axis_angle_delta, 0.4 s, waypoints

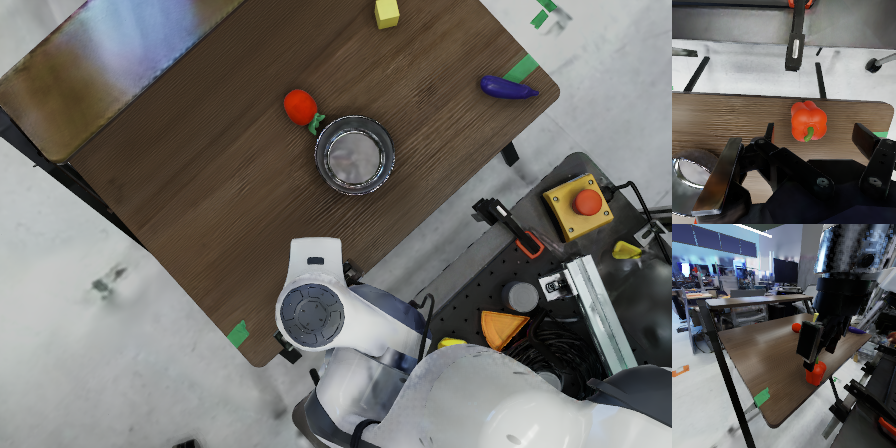R 424 169 72, 0 0 -100, -8 100 0, 88. Camera 457 107 1414, 3 -2 -100, -65 -76 0

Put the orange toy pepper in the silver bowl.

position: 0.3 0.0 -3.3; rotation: -0.81 -0.58 0.12 0.3
